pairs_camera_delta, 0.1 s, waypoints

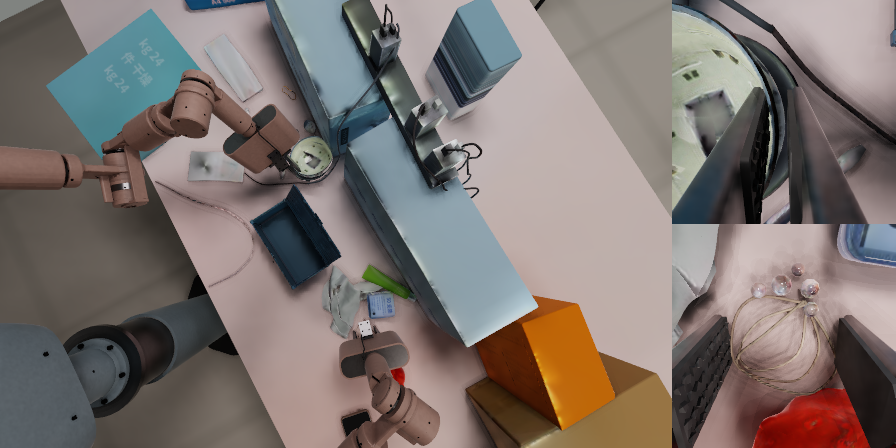R 80 297 873, -1 2 100, 97 -23 2, 50. L -110 -146 853, 42 32 85, -80 58 18, 7. Camera 911, -1 -9 -100

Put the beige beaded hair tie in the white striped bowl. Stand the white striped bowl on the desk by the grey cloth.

R: position x=+0 y=+0 z=-1 rotation rx=-0.1 ry=-0.1 rz=+0.6 grip=-14 | L: position x=+1 y=-1 z=-2 rotation rx=+0.1 ry=-0.1 rz=+0.2 grip=-7
